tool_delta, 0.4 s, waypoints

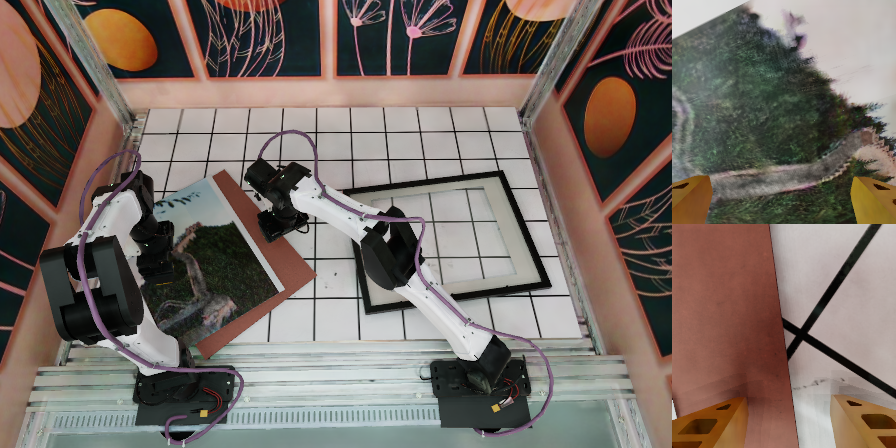R -132 931 514, -19 98 9, 82 11 56, 40. L -375 885 410, -1 100 -5, -20 5 98, 68. Camera 948, 0 87 50, 100 0 0

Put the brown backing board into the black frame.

R506498509498504499499 L548473510495496459512
